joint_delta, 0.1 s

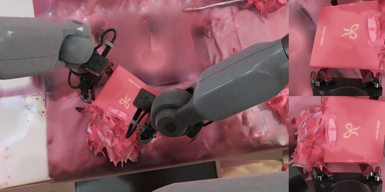R joints 25 67 -104 114 116 -23 38, 299 -14 15, 11 17 -98, 83 -56 0, 80. L joints 146 71 -64 -86 -37 5 33, 405 98 15, -12 -17 -98, -82 57 0, 81. Camera 116 16 1076, 24 -3 -97, -11 -99 0

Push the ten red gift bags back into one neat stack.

R540486455500425476412501 L493460501470467549473500
